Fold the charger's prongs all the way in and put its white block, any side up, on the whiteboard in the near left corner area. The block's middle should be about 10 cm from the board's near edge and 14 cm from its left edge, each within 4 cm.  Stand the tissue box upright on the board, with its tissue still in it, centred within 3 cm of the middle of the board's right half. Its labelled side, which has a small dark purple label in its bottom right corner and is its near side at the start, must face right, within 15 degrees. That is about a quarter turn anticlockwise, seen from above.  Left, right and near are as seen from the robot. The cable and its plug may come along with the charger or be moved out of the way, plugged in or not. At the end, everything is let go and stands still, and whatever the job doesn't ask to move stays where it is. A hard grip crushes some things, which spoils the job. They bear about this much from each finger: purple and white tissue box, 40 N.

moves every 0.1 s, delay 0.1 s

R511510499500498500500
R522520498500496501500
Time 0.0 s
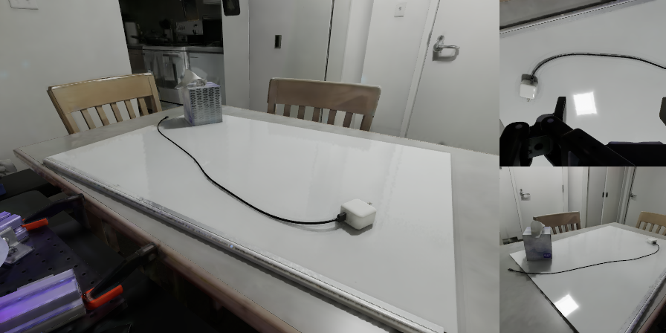C526 R488500357510599503431504573088e390405283

R532530498499495501500
R530528497499495501500
R534529497498495501500
R538528498498494501500
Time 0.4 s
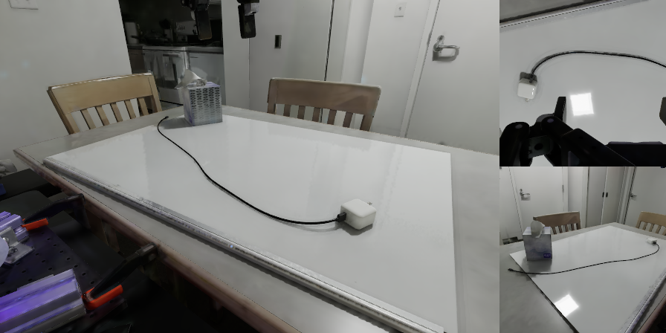C526 R493507356508600504429503570088e396402287

R542529498498493501500
R536524498498494501500
R537526500499494501500
R538527501499494501500
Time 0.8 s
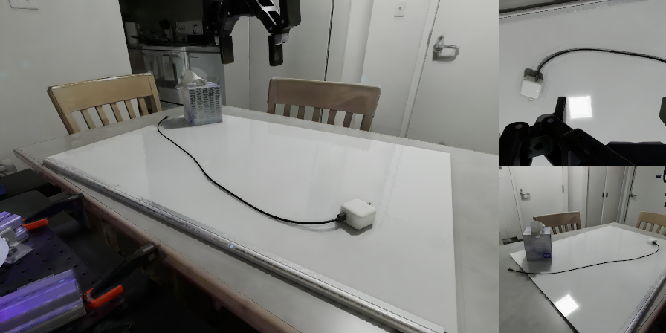C526 R502515354507600503425504566088e406400295

R541530502500494502500
R534524503500495502500
R536526503500495502500
R538528503500494501500
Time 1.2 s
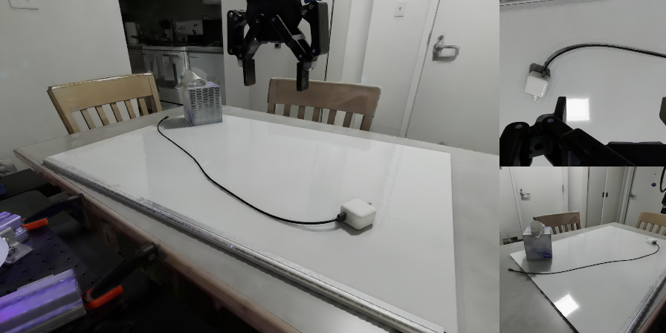C526 R511523354505600502422503563088e416399303

R541531503500494501500
R535526502499495501500
R536527501499495501500
R539528502499494501500
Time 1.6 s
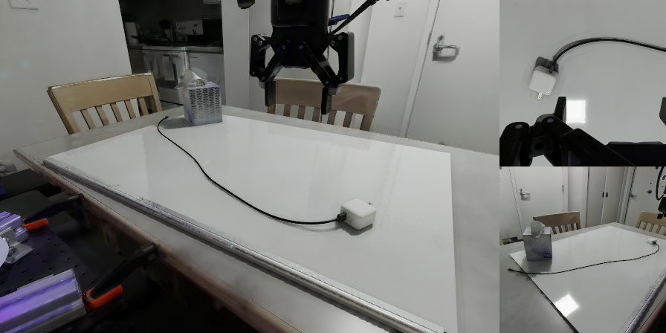C526 R518531353504600502419502559088e425401312

R542531502500494501500
R537526501500495501500
R538528499500495500500
R541529498500495500500
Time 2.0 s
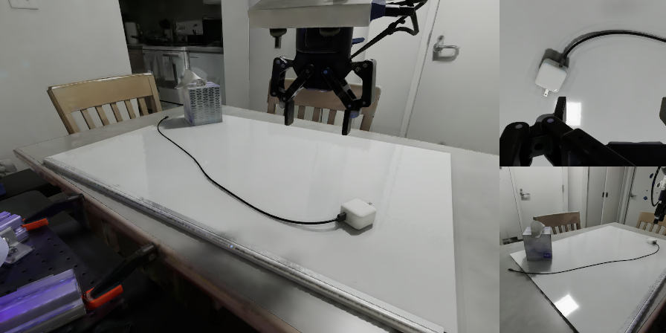C526 R527539354502600501416501554088e436405322

R542530498500494500500
R537526499500495501500
R534525501500496501500
R530522502500496501500
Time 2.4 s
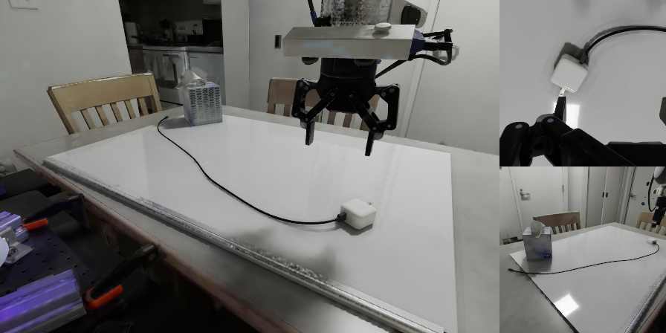C526 R536547352501600500413501550088e444410329

R527519503501496501500
R524516503501497501500
R520513503502498501500
R517510503
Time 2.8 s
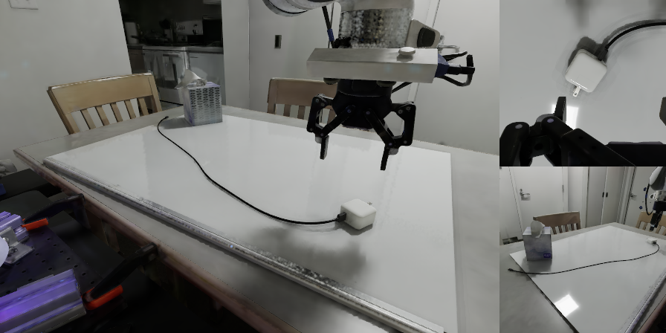C526 R542552352501600499412501547088e450415332

R514508503502498501500
R513507503
R512507503
R512507503
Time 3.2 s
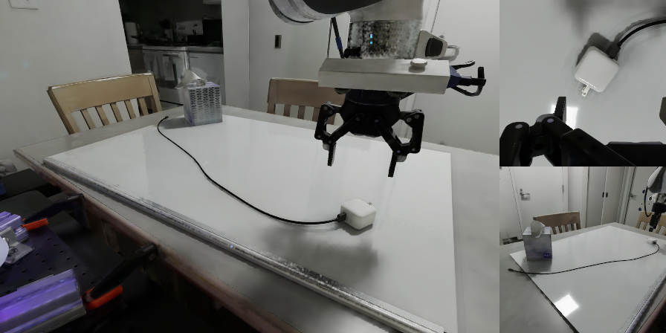C526 R545556352501600498411501546088e454418334

R510505503502499501500
R508503503
R506501504
R504500504
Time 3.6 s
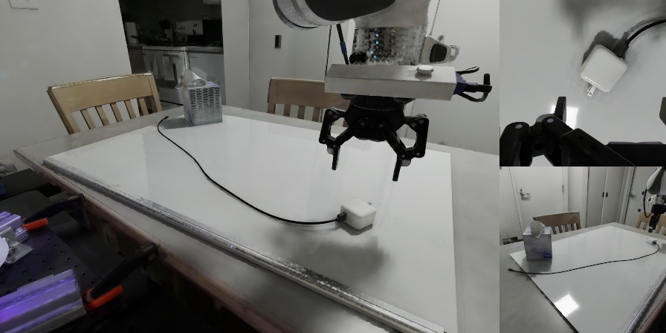C526 R547557351501600498411502545088e456420334

R503499504
R502499502
hold
hold
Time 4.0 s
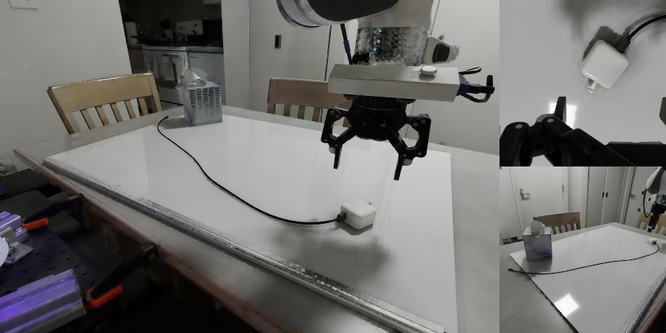C526 R548557352500600500411501545088e456420334

hold
hold
hold
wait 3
R501513501500497500478
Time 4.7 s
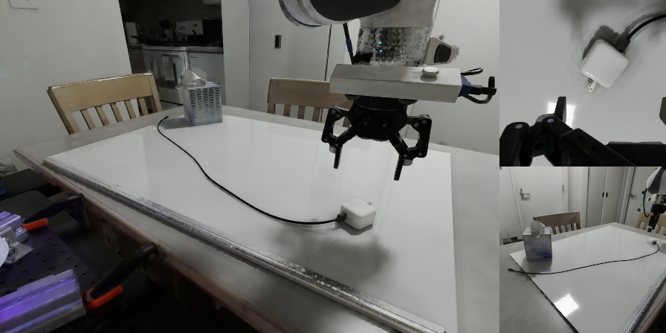C526 R548557352500600500411500545088e457420334

R503524502500496500478
R504531503500495500480
R507530502500495499491
R508527501500497498500
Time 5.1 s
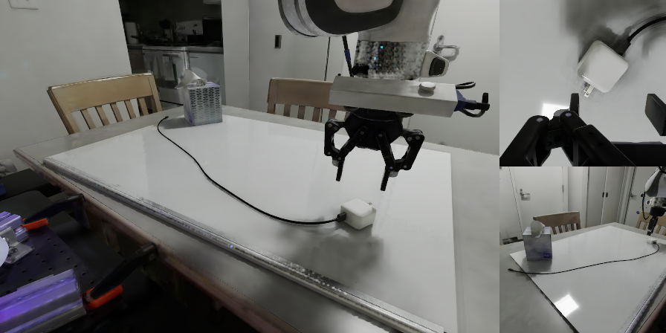C526 R547562353498600500409498542066e459422335

R508522501500498497500
R507517501
R507514501
R506512501
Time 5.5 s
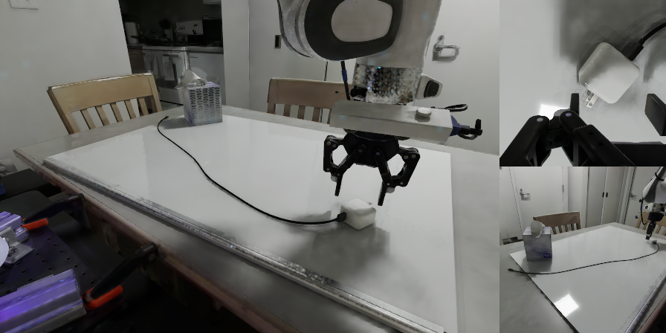C526 R548569353498600500408498540066e462426336

R506511500
R506510500
R506511500
R506508500
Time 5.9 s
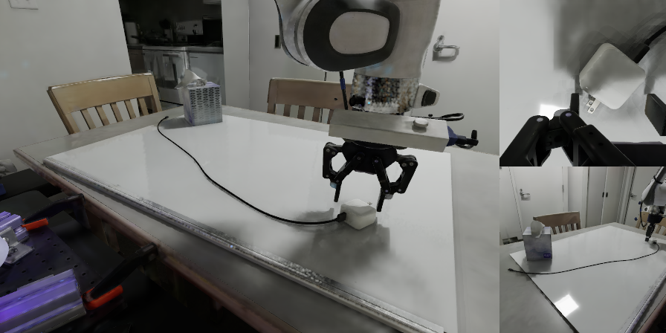C526 R548572353498600500408498540066e464428337

R506505500
R506503500
R505501500
R504500500
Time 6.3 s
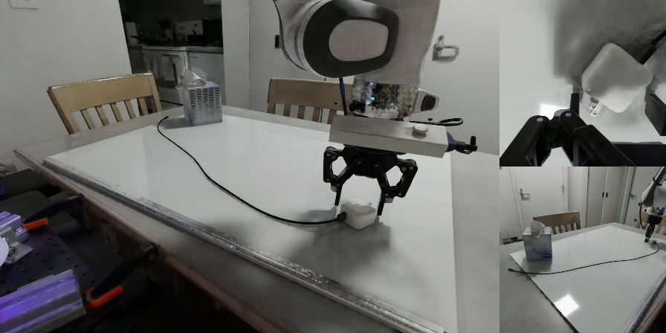C526 R549574353499600500408499540066e465429337

hold
hold
hold
hold
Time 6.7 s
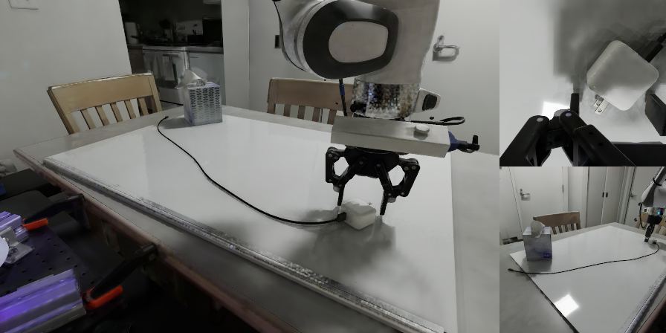C526 R550574353500600500408500540066e465429337

hold
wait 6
R499500500500500500460
R499500500500500500460
R499500500500500500460
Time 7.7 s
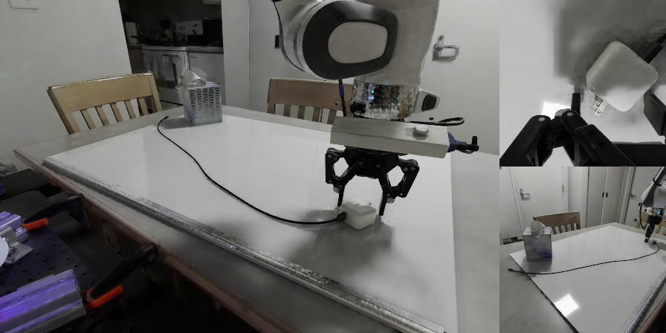C526 R549574353500600500408500540064e465430337

R499500500500500500460
R500499500500500500469
R500499500500500500478
R500499500500500500489
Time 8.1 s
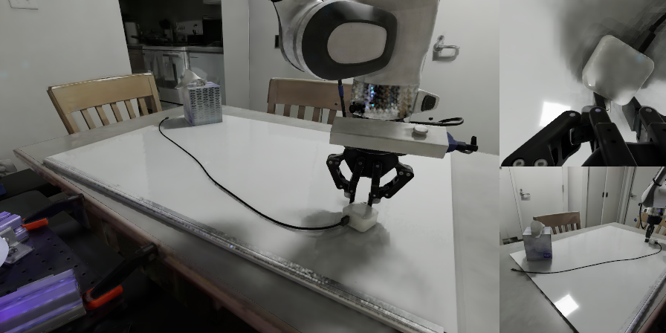C526 R549574353500600500408500540024e465430337

R499499499500500501495
hold
hold
hold
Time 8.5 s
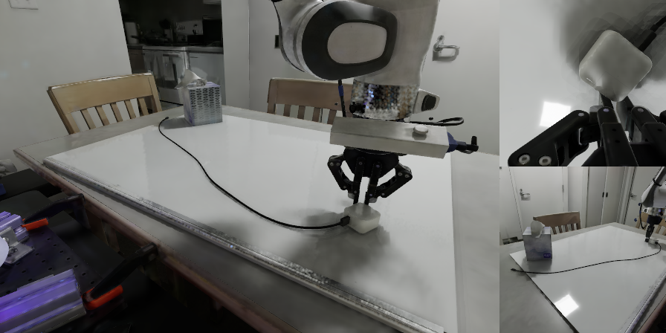C526 R549574353500600500408500540012e465430337

hold
hold
hold
hold
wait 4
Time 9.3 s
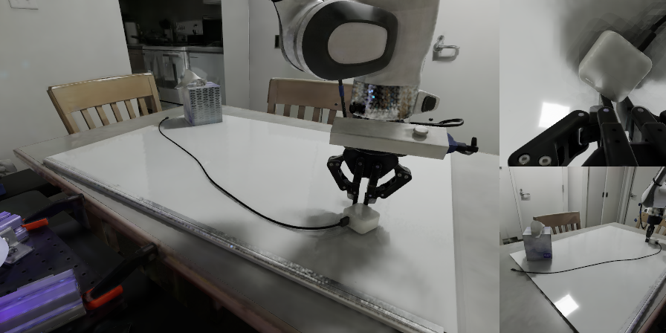C526 R549574353499600500408500540012e465430337

hold
R501499501
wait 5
R500500500500500499540
R500500500500500499540
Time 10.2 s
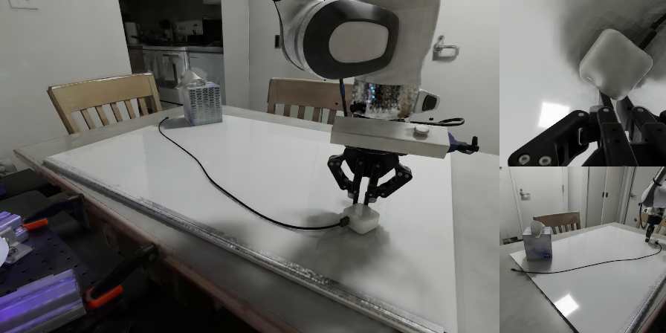C526 R549574353499600500408499540013e465429337

R500500500500500499540
R500500500500500500540
R500500500500500500540
R500500500500500500540
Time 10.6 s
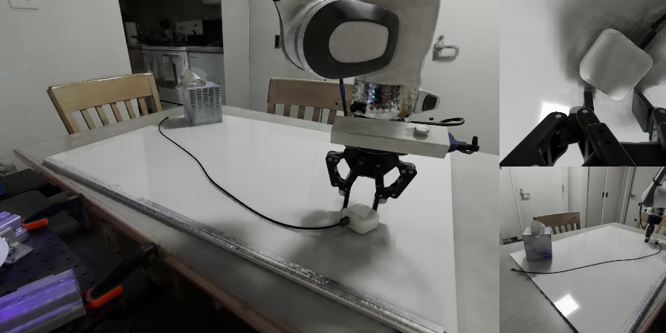C526 R549574353499600500408499540047e465429337

R500500500500500500532
R500500500500500500523
R500500500500500500513
hold
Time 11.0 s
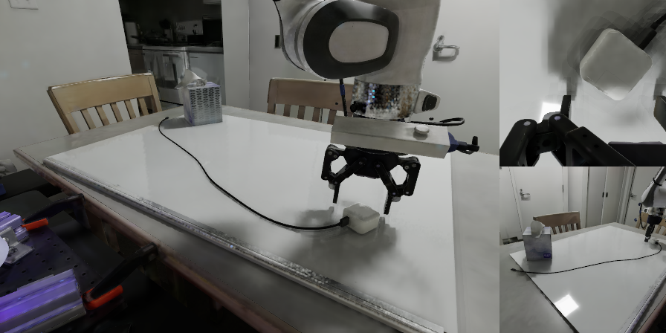C526 R549574353499600500408499540082e465429337

hold
hold
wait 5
R499500496500507500500
R498500493500514500500
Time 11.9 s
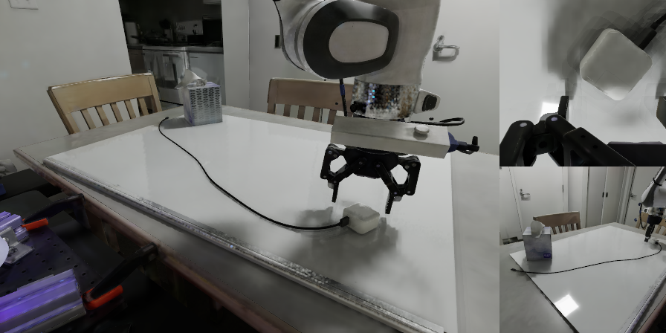C526 R549574353499600500408499540084e465429337

R496500489500521500500
R495500486499524500500
R494500485499525499500
R494499485499526499500
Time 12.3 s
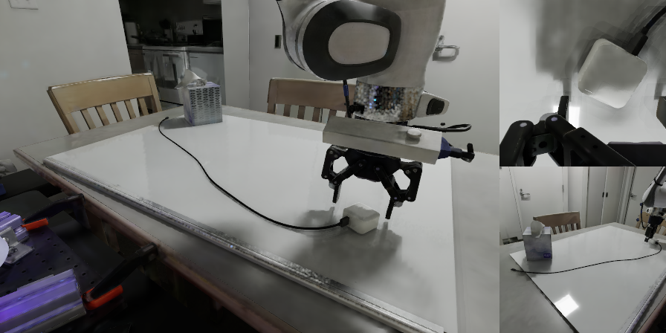C526 R549574352499600501415498552084e465429337

R494499487499525499500
R494498488498523498500
R495498490498519498500
R496498490498519498500
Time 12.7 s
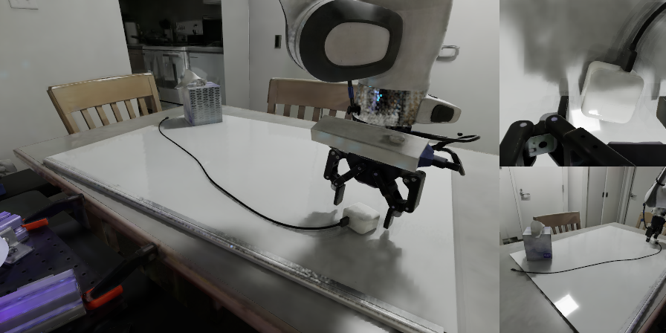C526 R548574347498600502431498572084e464429337

R496499490498519498500
R497499490498518498500
R497499493498513498500
R498498496499508498500
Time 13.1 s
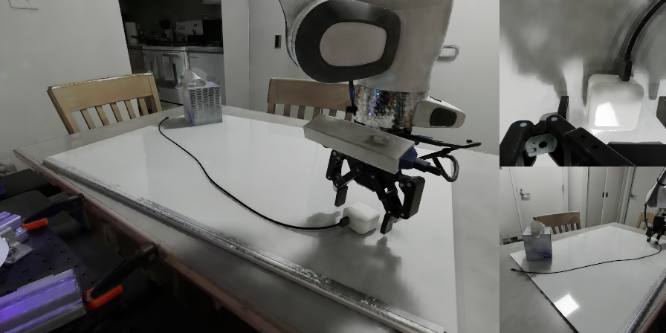C526 R547574345498600501443498582084e464428337

R499498498499505498500
R500498498499503498500
R500498498498503498500
R500499498498502498500
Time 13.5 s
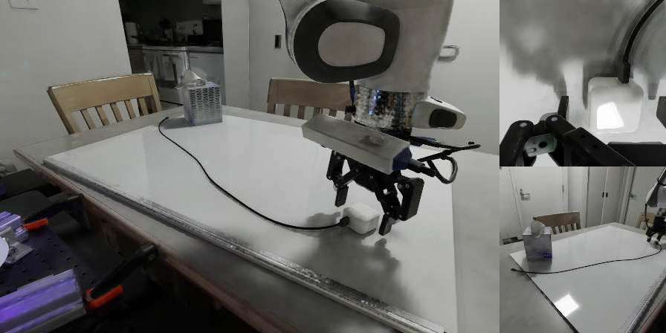C526 R546574345498600502446498584084e463428337

R499499498
hold
hold
hold
